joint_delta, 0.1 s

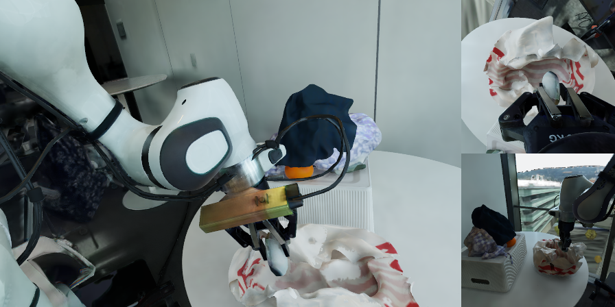R joints 11 -12 -20 -160 -30 159 -33, 414 -59 173, 17 -15 -97, -75 62 -23, 40. Camera 192 -399 571, 40 82 -40, 85 -50 -17

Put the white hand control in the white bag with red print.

R486612495516478593533460
